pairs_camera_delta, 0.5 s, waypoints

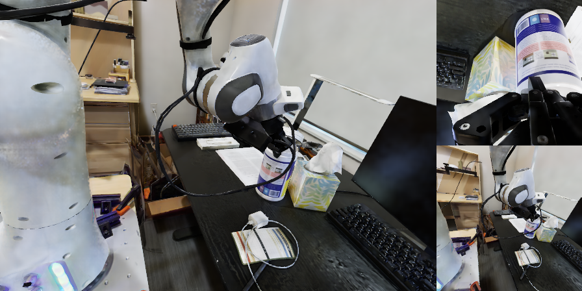R 177 23 638, 35 66 66, -57 -41 71, 1. Camera 472, 13 -89 -43

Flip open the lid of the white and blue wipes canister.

position x=+27 y=-43 z=+21 rotation rx=+0.4 ry=-1.3 rz=+0.7 grip=-1
